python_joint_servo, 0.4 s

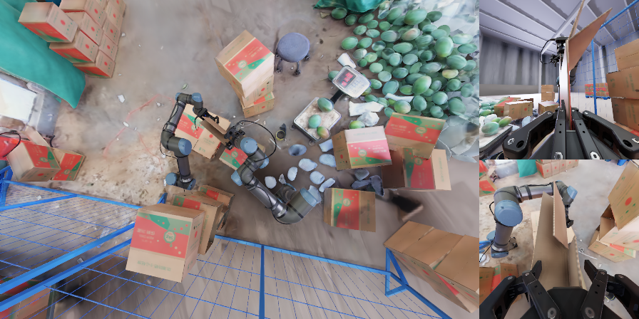R joints -31 -83 -72 -80 93 -2, 387 -70 603, 27 53 -80, 88 -48 -1, 88. L joints -92 -133 -54 -207 31 209, 493 91 440, -47 -83 31, -87 49 0, 5. Camera 137 -322 1641, 12 16 -98, 23 -97 -13
right.servo_j([-0.547, -1.457, -1.257, -1.388, 1.624, -0.039])
right.gripper.move(0.088)
left.servo_j([-1.613, -2.317, -0.947, -3.608, 0.537, 3.653])
left.gripper.move(0.005)

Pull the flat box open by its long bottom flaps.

right.servo_j([-0.593, -1.461, -1.239, -1.403, 1.650, -0.076])
right.gripper.move(0.087)
left.gripper.move(0.000)
